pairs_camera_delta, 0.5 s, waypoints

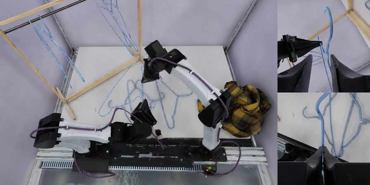R 24 -64 855, -42 13 90, 91 11 41, 3. L 24 55 809, 42 -59 69, -57 42 71, 33. Camera 962, -3 -49 -87

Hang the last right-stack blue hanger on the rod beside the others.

R: grip=-3 | L: position x=+7 y=-9 z=+28 rotation rx=+0.6 ry=-4.1 rz=+3.1 grip=+1
